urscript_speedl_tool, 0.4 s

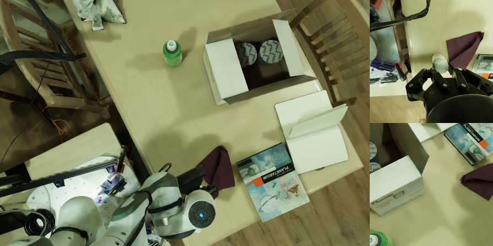R 46 1183 -190, 0 100 0, 89 0 45, 44. Camera 1270, 0 100 5, 100 0 0

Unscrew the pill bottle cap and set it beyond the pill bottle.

speedl(in_tool([0.027, -0.005, -0.094, -0.01, 0.00, 0.39]), a=5)
rq_move(245)
